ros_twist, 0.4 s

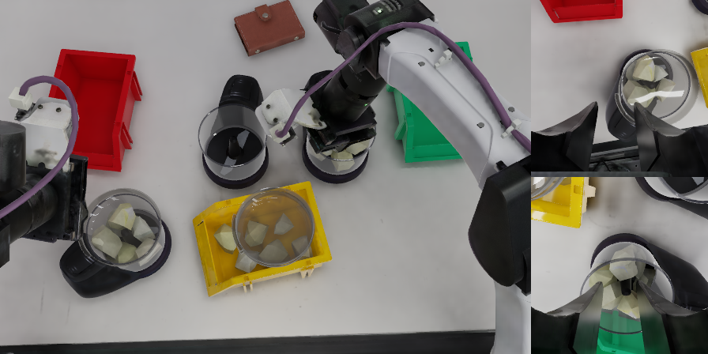R 354 -82 106, -17 36 -92, 90 43 1, 38. L 230 263 172, 57 -10 -81, -18 -98 0, 40. Camera -1 13 868, 36 0 -93, -1 -100 0

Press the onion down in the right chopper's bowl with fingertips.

right_twist: {linear: {x: 0.000, y: 0.000, z: 0.001}, angular: {x: 0.00, y: 0.01, z: 0.00}}
right_gripper: {position: 0.037}
left_twist: {linear: {x: 0.000, y: 0.000, z: 0.000}, angular: {x: 0.00, y: 0.00, z: 0.00}}
left_gripper: {position: 0.040}
